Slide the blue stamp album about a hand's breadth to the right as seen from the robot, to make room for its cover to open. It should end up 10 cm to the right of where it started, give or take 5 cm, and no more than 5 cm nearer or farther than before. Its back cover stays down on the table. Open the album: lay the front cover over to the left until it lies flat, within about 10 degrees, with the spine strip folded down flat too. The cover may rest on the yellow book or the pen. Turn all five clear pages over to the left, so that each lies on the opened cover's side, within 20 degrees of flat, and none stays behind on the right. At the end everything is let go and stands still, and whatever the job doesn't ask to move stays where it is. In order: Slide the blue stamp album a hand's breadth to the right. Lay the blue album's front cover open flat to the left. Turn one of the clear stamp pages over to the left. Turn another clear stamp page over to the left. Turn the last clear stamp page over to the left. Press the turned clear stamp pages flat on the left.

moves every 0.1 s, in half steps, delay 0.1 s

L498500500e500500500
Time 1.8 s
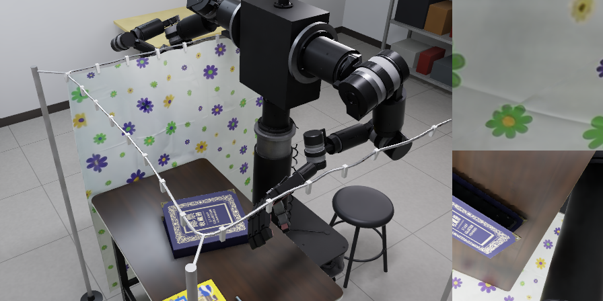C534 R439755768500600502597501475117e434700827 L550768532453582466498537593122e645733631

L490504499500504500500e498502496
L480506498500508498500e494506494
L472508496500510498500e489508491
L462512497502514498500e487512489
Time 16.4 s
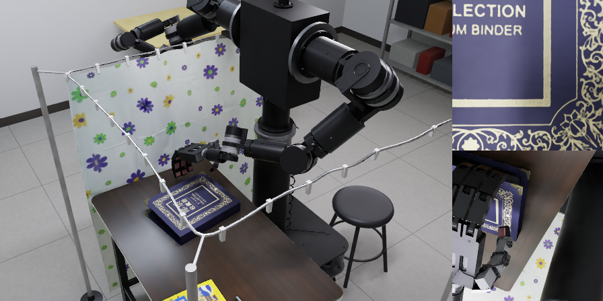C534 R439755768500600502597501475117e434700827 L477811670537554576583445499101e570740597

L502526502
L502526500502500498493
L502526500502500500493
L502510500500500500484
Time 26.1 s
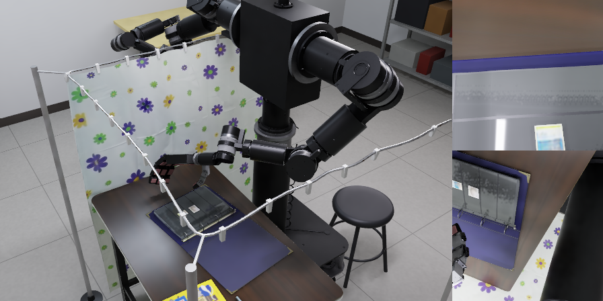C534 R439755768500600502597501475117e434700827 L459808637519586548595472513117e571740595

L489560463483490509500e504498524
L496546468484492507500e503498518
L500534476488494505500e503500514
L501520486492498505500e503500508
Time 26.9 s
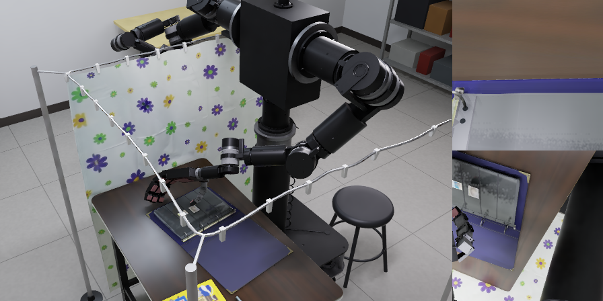C534 R439755768500600502597501475117e434700827 L456821628507593535596484524117e572740600

hold
L500512500
L500522500
L500522500
L500520500
L500518498
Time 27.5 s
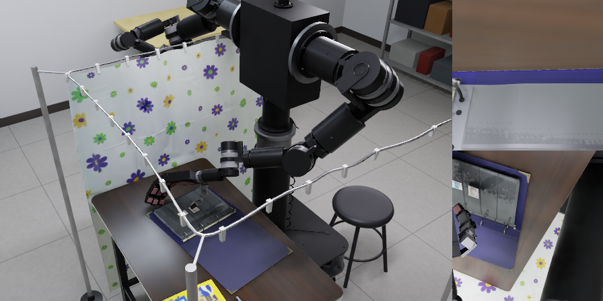C534 R439755768500600502597501475117e434700827 L457826628507593535596484524117e570739598

L502514496
L505508492
L509502487
L511502487e516508505
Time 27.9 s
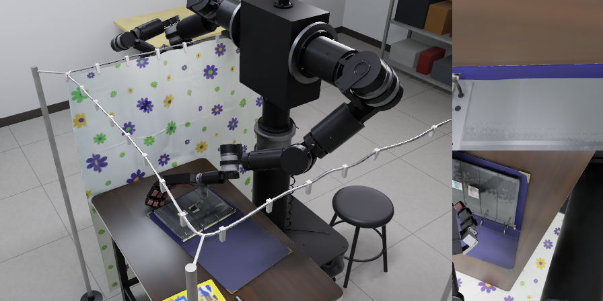C534 R439755768500600502597501475117e434700827 L457828627507593535596484523117e570739597

L511502489e517506507
L510500495
L504498496
L502496496
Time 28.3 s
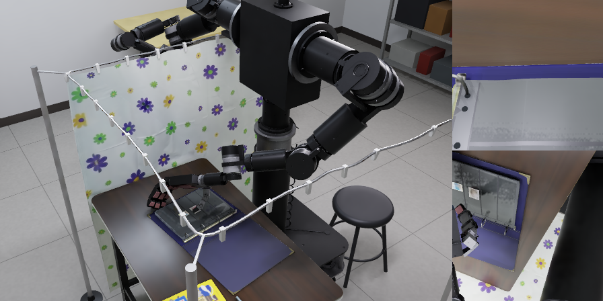C534 R439755768500600502597501475117e434700827 L459828625507593535596484524117e573741597

L502494496
L504494496
L504494498
L504492498
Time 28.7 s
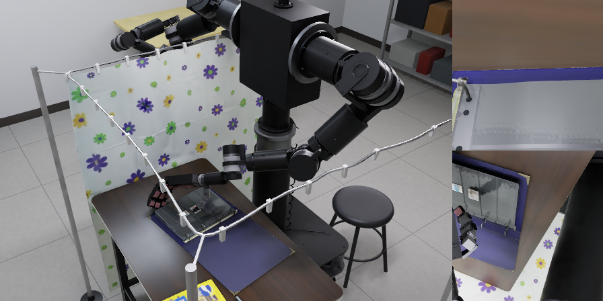C534 R439755768500600502597501475117e434700827 L459826624507593535596484524117e574741597

L502490498
L502490496
L504490496
L504488496
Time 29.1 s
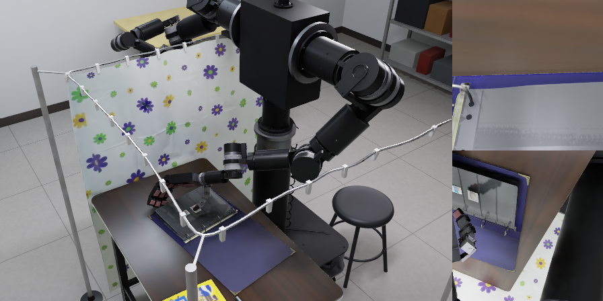C534 R439755768500600502597501475117e434700827 L460824624507593535596484524117e576742598

L504488496
L504486496e509506489
L504484496e509506487
L503484492
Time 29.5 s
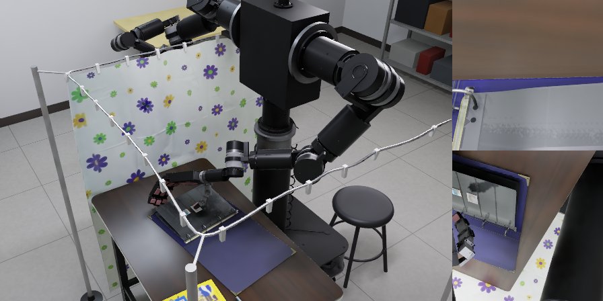C534 R439755768500600502597501475117e434700827 L461821623507593536596483524117e578743597

L506484494
L506482494
L506480494
L506478494
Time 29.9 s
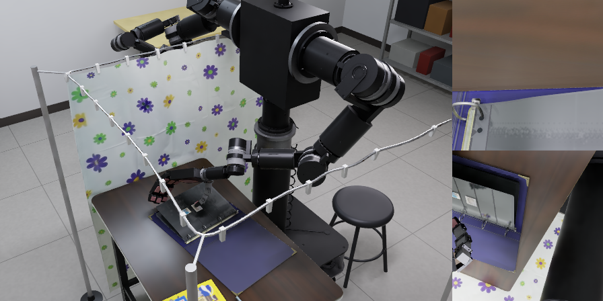C534 R439755768500600502597501475117e434700827 L462817622507593535596484523117e580744597

L506478494
L505478492
L507476489e511506485
L506486494e505504484
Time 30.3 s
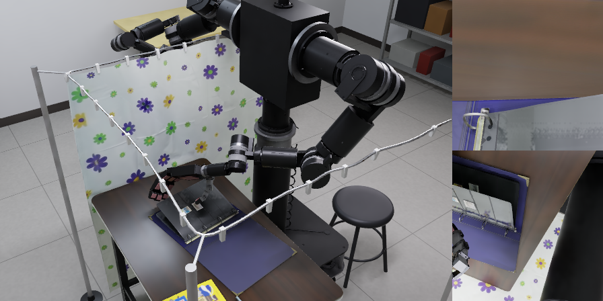C534 R439755768500600502597501475117e434700827 L463812620507593536596483524117e583745597

L503486492
L507478491
L506484494
L506486494
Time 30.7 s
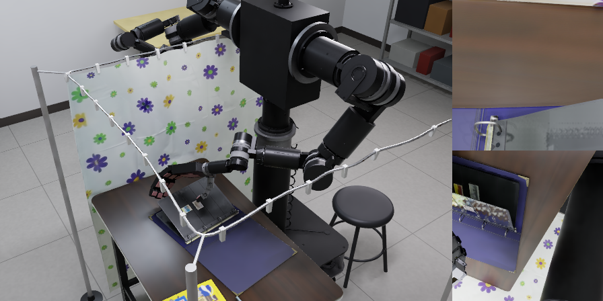C534 R439755768500600502597501475117e434700827 L464808619507593535596484523117e584746595

L505478492500500498500
L504484494
L504484494498500498500
L505478492496500496500e497500486
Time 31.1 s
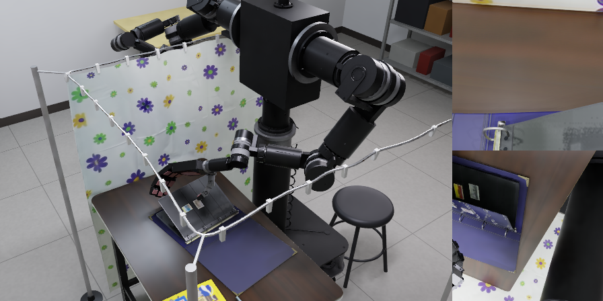C534 R439755768500600502597501475117e434700827 L465805617508593535596483524117e585746595

L503478492e495500482
L503478488496502496500
L505476490498502494500
L503472490496502496500
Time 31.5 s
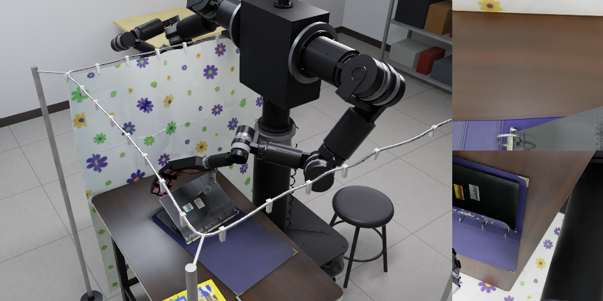C534 R439755768500600502597501475117e434700827 L466800616512594533595480523117e584746593

L502484494
L504486494498500498500
L505478490498500496500
L505474488498500496500e488498479
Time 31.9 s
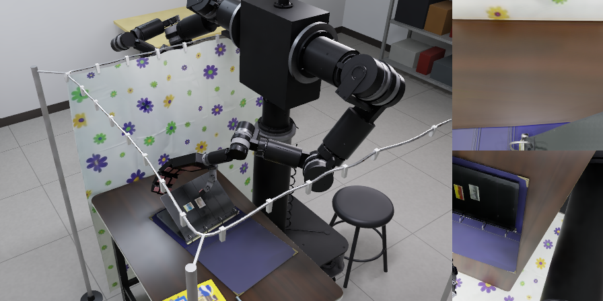C534 R439755768500600502597501475117e434700827 L467796614514594531595478523117e583746592

L503482492498500496500e490498477
L503482490496502496500
L505478488496502496500
L507474487496502496500
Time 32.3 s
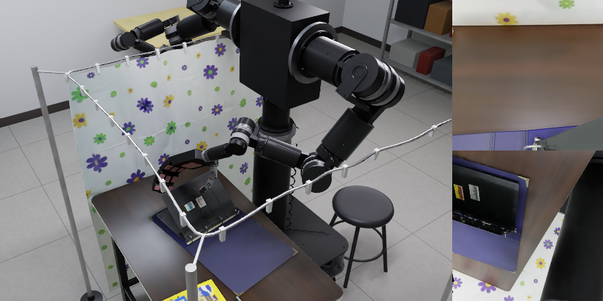C534 R439755768500600502597501475117e434700827 L469792612518594529594475523117e581745589

L507474487
L503484492498500498500
L505486490498500496500e490496479
L507480487498502496500e488496471
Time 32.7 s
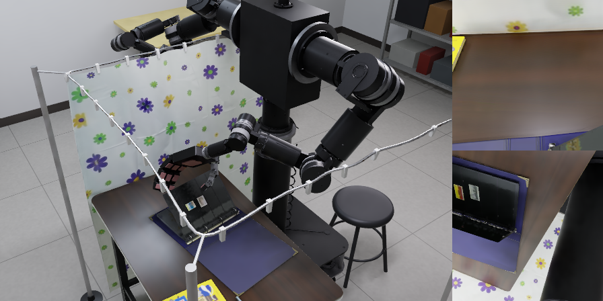C534 R439755768500600502597501475117e434700827 L470787610520594527594473523117e579745587

L507476483496502498500
L509476485496500496500
L509478485
L505484490498500498500
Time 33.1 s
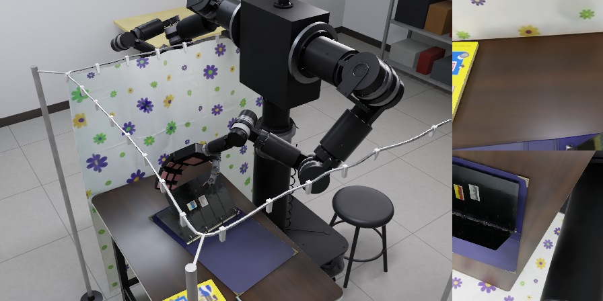C534 R439755768500600502597501475117e434700827 L472783607523594524593471523117e577744583

L507486487498502496500e490496479
L509482485e490494473
L509480481498500498500
L513482483498500496500
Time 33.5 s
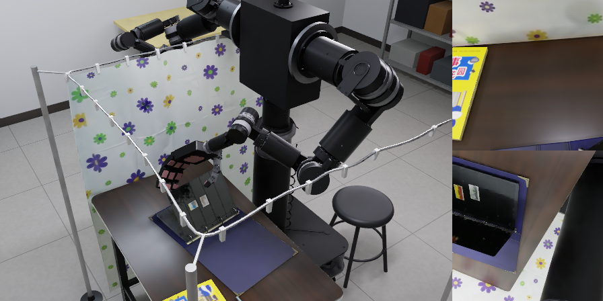C534 R439755768500600502597501475117e434700827 L474779604525594523593470523117e576743580

L511480483496502496500
L511480483
L511480483498500496500
L507486487
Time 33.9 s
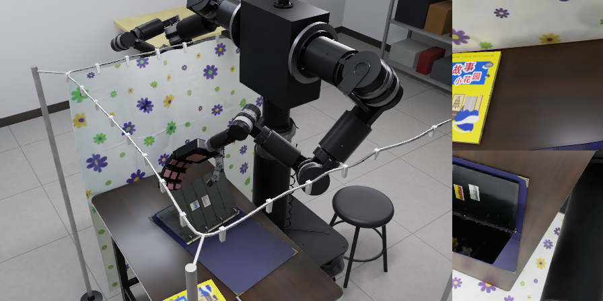C534 R439755768500600502597501475117e434700827 L477775601528594521592468523117e575742577

L507486485498500498500
L513488483
L513486481498502498500
L514486479498502496500
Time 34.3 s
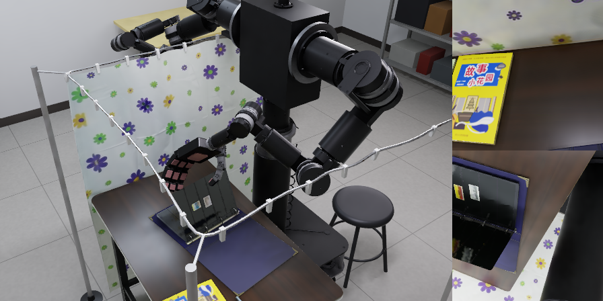C534 R439755768500600502597501475117e434700827 L479772597530593519591466523117e574742575

L512484479498500496500
L513486481498500496500
L513486481498502496500
L509490487
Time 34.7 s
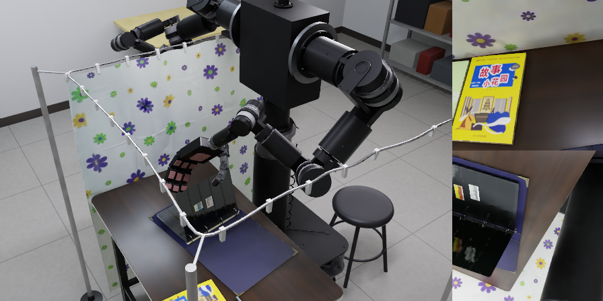C534 R439755768500600502597501475117e434700827 L482769593533593517590464523117e573741573

L509492485498500498500
L515492481
L514492479498500498500
L514492479496500496500
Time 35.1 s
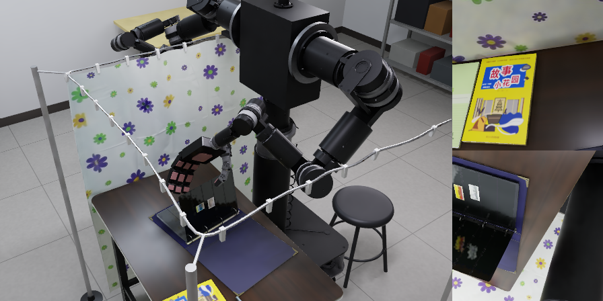C534 R439755768500600502597501475117e434700827 L485768590534593516590463523117e573740570

L514492479
L516492477498502498500
L516492479498502496500
L514494479
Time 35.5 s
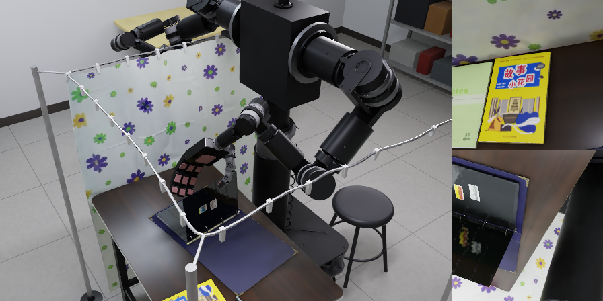C534 R439755768500600502597501475117e434700827 L488766585537592514589461523117e573740568

L514498479498500498500
L516500477498500496500
L516498477
L516498477498500498500
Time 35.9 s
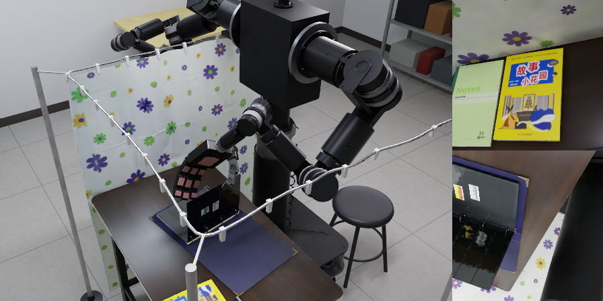C534 R439755768500600502597501475117e434700827 L492765580539591512588459523117e574740565

L516500479498502496500
L511500487
L511502485
L515504481
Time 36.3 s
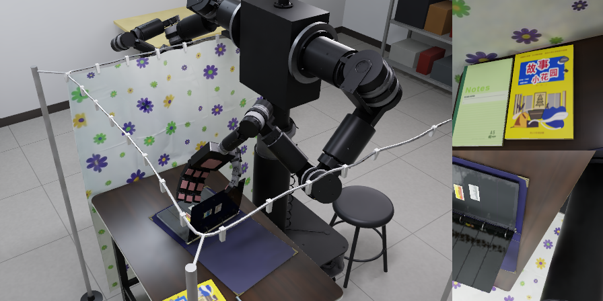C534 R439755768500600502597501475117e434700827 L495765577541591511588458523117e576740562

L517506481
L517506481
L515504483
L513504485
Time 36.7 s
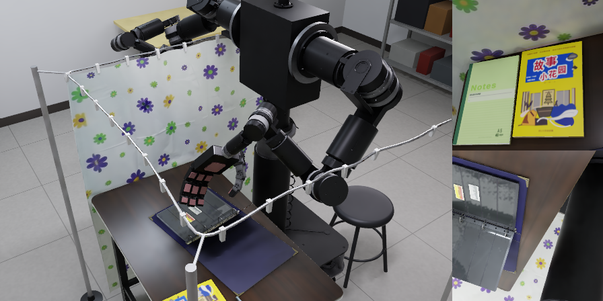C534 R439755768500600502597501475117e434700827 L498766573541591511588458523117e579741560

L511504487
L511504487
L509504489
L506502494
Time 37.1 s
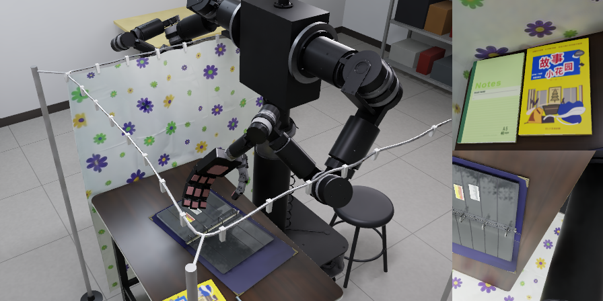C534 R439755768500600502597501475117e434700827 L500767570541591511588458523117e582741558

L500490500
L494478504
L492472507
L492472507
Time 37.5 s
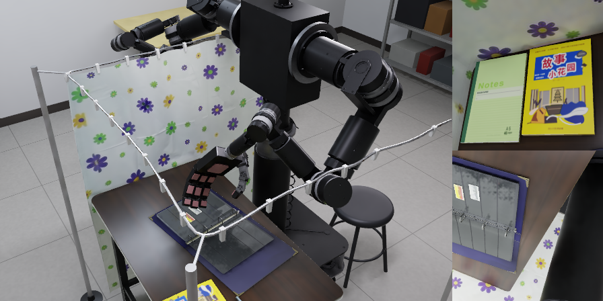C534 R439755768500600502597501475117e434700827 L500765570541591511588458523117e580741558

L494482504
L498492502
hold
hold
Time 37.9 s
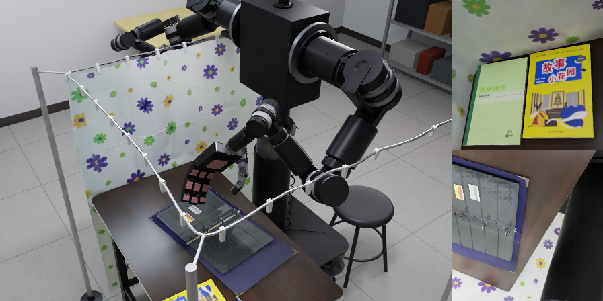C534 R439755768500600502597501475117e434700827 L499761571541591511588458523117e578739558

hold
L496504504e500502504
L485512517504500502500e501504510
L470524534508502503500e501506518
L460536549512504505500e502508526
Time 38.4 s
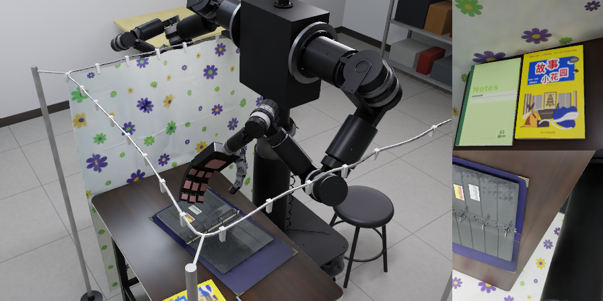C534 R439755768500600502597501475117e434700827 L497763574540591513588459522117e578740560

L451548562515504507500e503510534
L445556572517502507500e503512540
L444564580517500507500e501512546
L442572585517500509500e504512550
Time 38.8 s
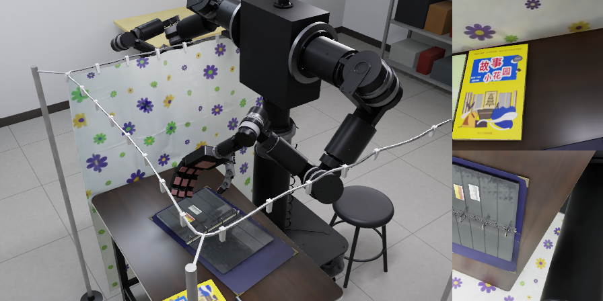C534 R439755768500600502597501475117e434700827 L485773587534591522591462515117e578742567

L442578587517498509500e506512554
L448582586515496509500e506510558
L454584584511494511500e508510560
L464584581509492509500e508508558
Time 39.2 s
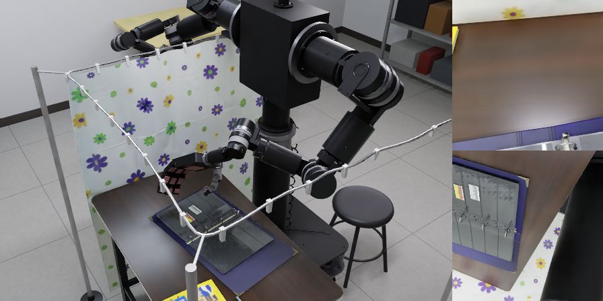C534 R439755768500600502597501475117e434700827 L472790605526591533594468514117e579744579

L473584574507492510500e508504558
L479580564503492510500e510504555
L488576555501492508500e508500554
L494566549499492508500e508500550
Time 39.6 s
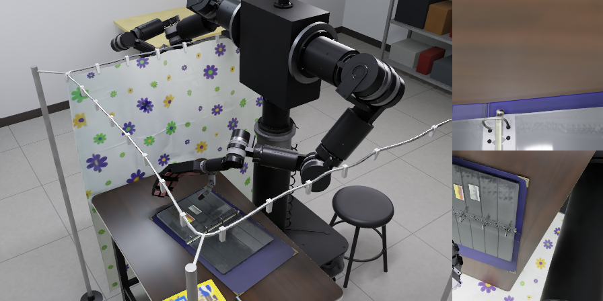C534 R439755768500600502597501475117e434700827 L466807619516591538595476519117e581745591

L501558542499492508500e509498543
L504548532496492506500e509498537
L506538526496494504500e504498530
L503526518496496504500e504498522
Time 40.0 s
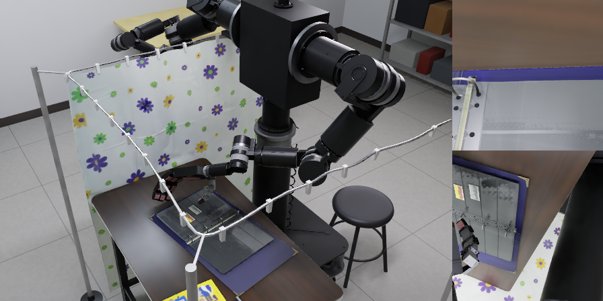C534 R439755768500600502597501475117e434700827 L465819627508593536595482525117e583745599

L505516510e503498514
L502506504e500500506
hold
hold
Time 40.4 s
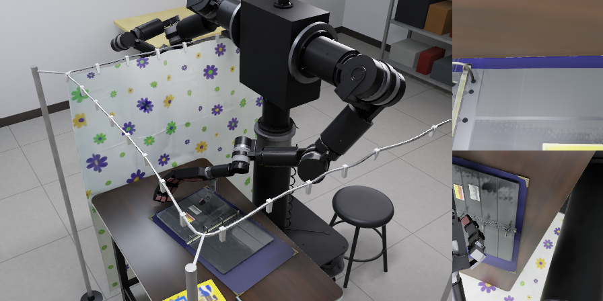C534 R439755768500600502597501475117e434700827 L466821629507593535595483527117e583745602

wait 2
L500512500
L500522500
L500524500
L500522500
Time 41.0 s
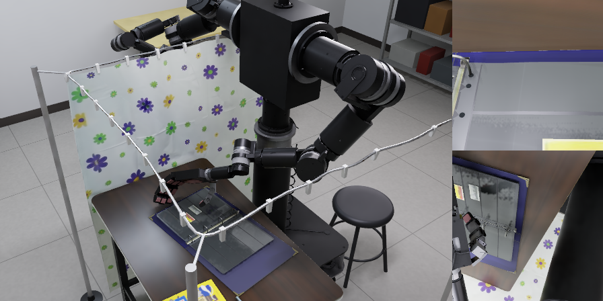C534 R439755768500600502597501475117e434700827 L466825629507593536595483527117e582745601

L502518498
L502514498
L506508494
L511502487
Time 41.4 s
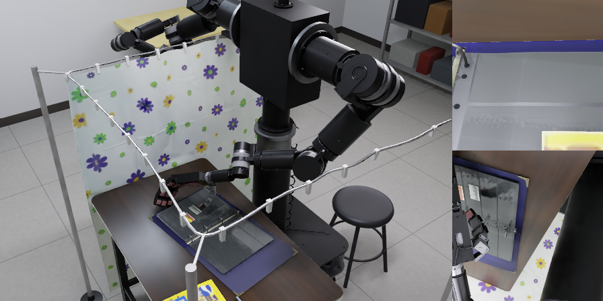C534 R439755768500600502597501475117e434700827 L466828629506593536595483527117e581744599

L513502487
L511502489
L507498491
L504496496
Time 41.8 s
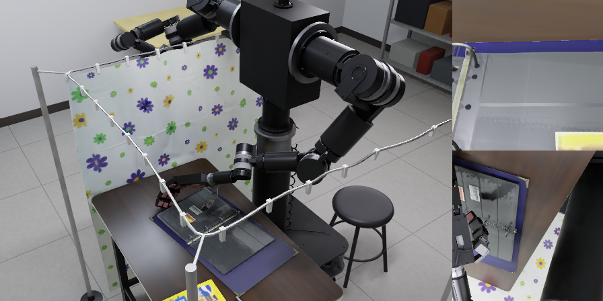C534 R439755768500600502597501475117e434700827 L468828626506593536595483526117e583746598

L502496498
L502496498
L504494496
L504494496
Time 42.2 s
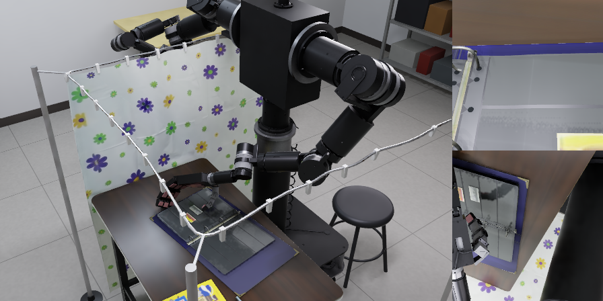C534 R439755768500600502597501475117e434700827 L469827626506593536595483526117e584746598

L504494498
L502492498
L504490498
L504488496
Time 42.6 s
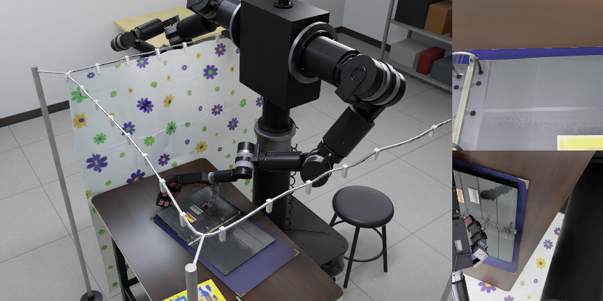C534 R439755768500600502597501475117e434700827 L469825625507593536595483526117e586746598

L504488496
L504488496
L504486496
L504486496
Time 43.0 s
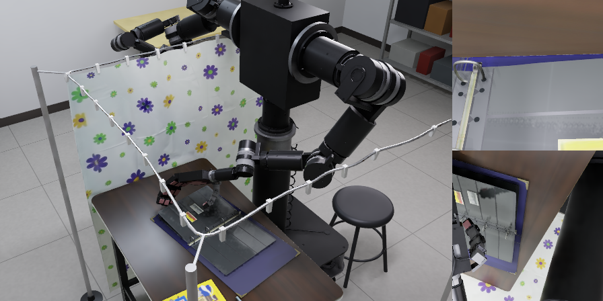C534 R439755768500600502597501475117e434700827 L470822624507593536595483526117e588747598

L504484496
L504482496
L506482494
L506480494
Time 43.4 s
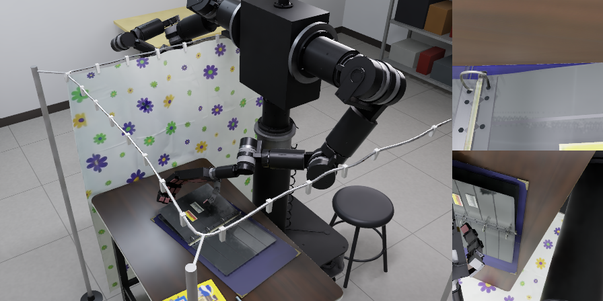C534 R439755768500600502597501475117e434700827 L471818624507593536595483526117e590747599

L506480494
L508478493
L507476491e511506487
L507476491e511506485
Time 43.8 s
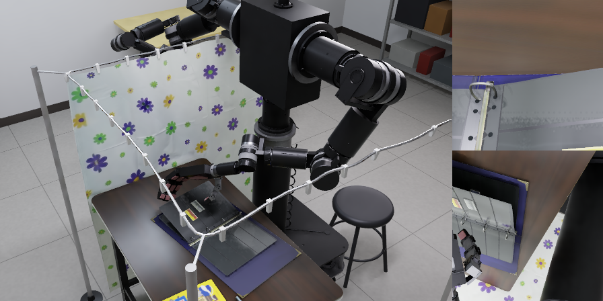C534 R439755768500600502597501475117e434700827 L472813622507593536595483527117e592748599

L507476489
L509476489
L506484494
L506484494
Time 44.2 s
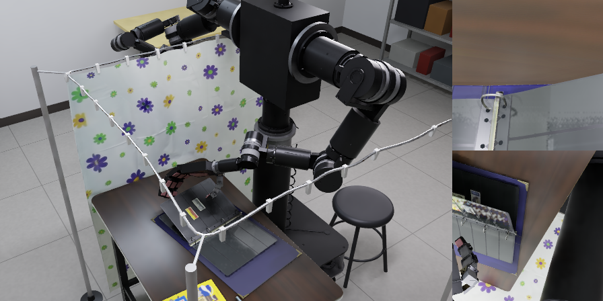C534 R439755768500600502597501475117e434700827 L473808621506593536595483526117e594749597

L507478491
L504486494
L504486494498502496500
L505478492498502494500
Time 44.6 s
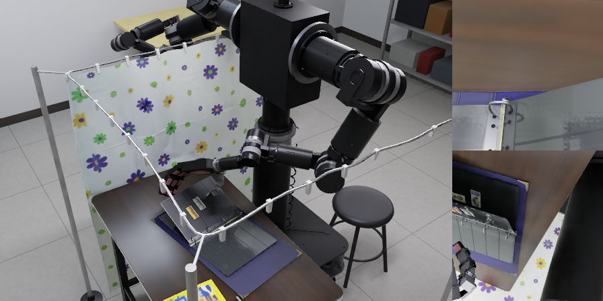C534 R439755768500600502597501475117e434700827 L475805619507593535595483526117e595749597

L503476492
L503478492496500498500
L505476492496500496500
L505474492498502496500e491500487
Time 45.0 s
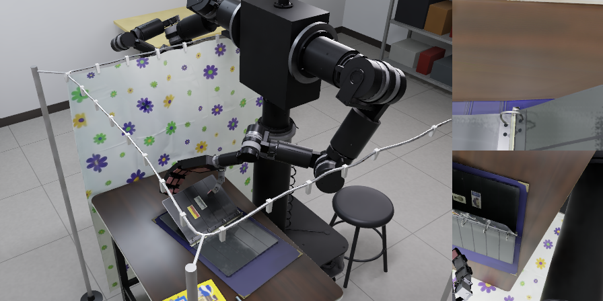C534 R439755768500600502597501475117e434700827 L476800617510594533595480526117e594749597

L504484494e493500483
L503484490496500496500
L505478490496500494500
L505474490498502496500
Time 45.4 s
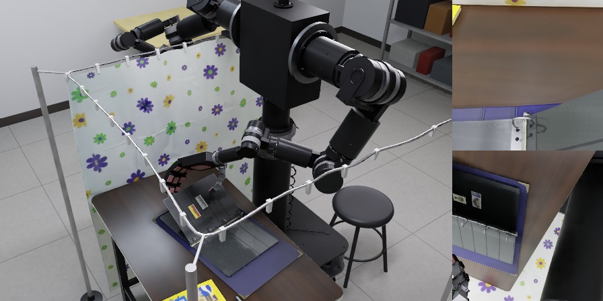C534 R439755768500600502597501475117e434700827 L477796616514594531594478526117e592749595

L503482492
L503484492498500496500
L507478489496500494500e486498479
L507474487496502496500e488500473
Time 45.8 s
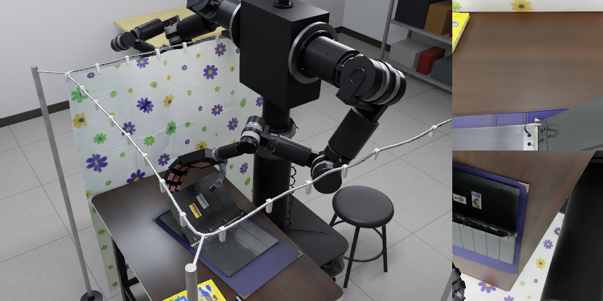C534 R439755768500600502597501475117e434700827 L478792614517594530593475526117e590748594

L507476483496502496500
L505486492
L505484492498502498500
L509480487496502496500e490498475
